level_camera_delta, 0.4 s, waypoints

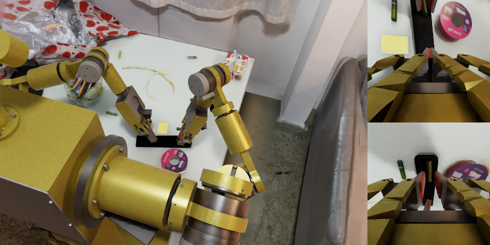R -9 994 631, -31 95 1, -3 0 -100, 19. L -114 997 638, 41 87 -27, -13 -24 -96, 0. Camera 1032, 0 82 58, 100 0 0

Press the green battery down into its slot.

R495496500499500488501 L499502500500499501500
